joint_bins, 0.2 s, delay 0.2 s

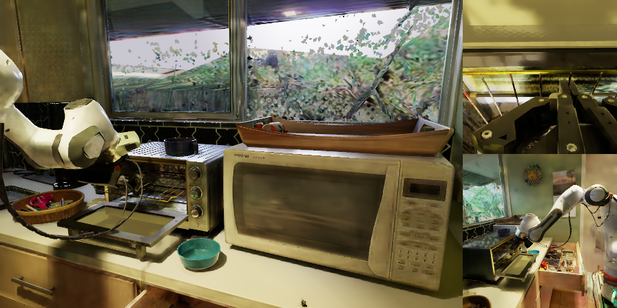R joints -3 9 11 -123 -6 166 5, 687 97 142, 53 8 -84, -13 99 1, 3. Camera 52 -625 438, 85 49 -19, 50 -87 -1

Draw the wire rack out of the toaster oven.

128 128 128 128 128 128 128 42
